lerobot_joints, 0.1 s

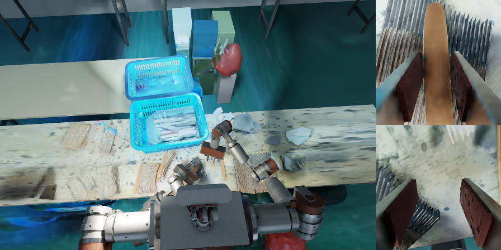R joints 142 -92 -123 -67 37 118 61, 420 -118 61, -18 6 -98, -38 -92 1, 37. L joints -84 -100 158 -114 20 90 -15, 345 8 60, 38 -38 -85, -71 -71 0, 22. Camera -82 42 1402, 51 -1 -86, -6 -100 -2
{"right_j1.pos": 142.5, "right_j2.pos": -91.9, "right_j3.pos": -123.4, "right_j4.pos": -66.6, "right_j5.pos": 36.6, "right_j6.pos": 118.1, "right_j7.pos": 60.6, "right_grip.pos": 44, "left_j1.pos": -84.4, "left_j2.pos": -100.2, "left_j3.pos": 158.3, "left_j4.pos": -113.6, "left_j5.pos": 20.1, "left_j6.pos": 89.6, "left_j7.pos": -15.3, "left_grip.pos": 27}

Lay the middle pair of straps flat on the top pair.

{"right_j1.pos": 141.2, "right_j2.pos": -95.6, "right_j3.pos": -123.3, "right_j4.pos": -68.0, "right_j5.pos": 35.5, "right_j6.pos": 117.5, "right_j7.pos": 72.2, "right_grip.pos": 43, "left_j1.pos": -84.4, "left_j2.pos": -100.2, "left_j3.pos": 158.3, "left_j4.pos": -113.6, "left_j5.pos": 20.1, "left_j6.pos": 89.6, "left_j7.pos": -15.3, "left_grip.pos": 20}
